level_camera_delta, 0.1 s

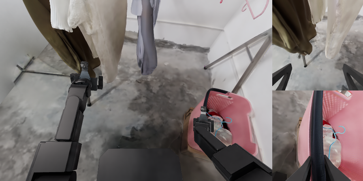R 426 752 211, 55 72 42, 84 -47 -29, 23. L -241 517 384, -8 53 84, 99 16 -1, 99. Base. Camera 1306, 0 86 50, 100 0 0

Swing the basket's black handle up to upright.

R500489500503500511495 L500500500 B500500500
